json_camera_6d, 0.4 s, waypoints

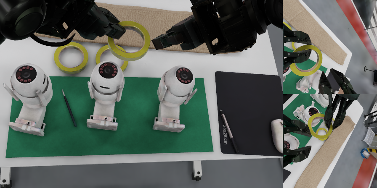R 54 -140 701, -40 -7 91, 80 -51 31, 34. L -58 -173 723, 41 -8 91, 60 77 -20, 16. Camera 851, 14 -35 -93
{"right": {"position": [0.054, -0.140, 0.701], "rotation": [-0.447, -0.855, -0.265, 0.798, -0.514, 0.314], "gripper": 0.034}, "left": {"position": [-0.058, -0.173, 0.723], "rotation": [0.687, -0.628, -0.365, 0.601, 0.774, -0.199], "gripper": 0.016}}

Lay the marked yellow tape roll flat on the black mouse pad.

{"right": {"position": [0.014, -0.165, 0.706], "rotation": [-0.452, -0.845, -0.285, 0.788, -0.528, 0.317], "gripper": 0.034}, "left": {"position": [-0.058, -0.173, 0.723], "rotation": [0.688, -0.628, -0.365, 0.601, 0.774, -0.199], "gripper": 0.000}}
